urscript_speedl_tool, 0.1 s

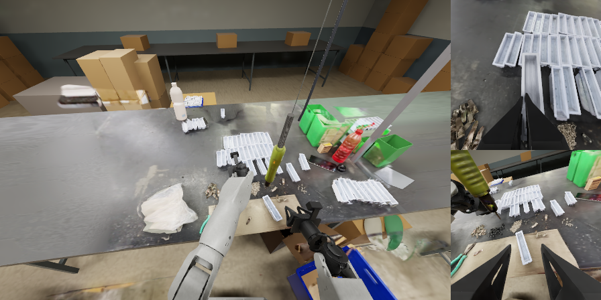R 283 626 280, -13 40 91, 98 20 5, 54. L 54 710 558, -13 70 70, 97 -6 24, 4. Base. Camera 804, 0 70 71, 100 0 0

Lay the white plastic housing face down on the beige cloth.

speedl(in_tool([-0.010, -0.038, 0.006, 0.17, -0.06, 0.37]), a=5) # right
rq_move(99) # right
speedl(in_tool([-0.055, -0.016, -0.044, -0.16, -0.19, -0.06]), a=5) # left
rq_move(255) # left
set_base([0.000, 0.000, 0.00])
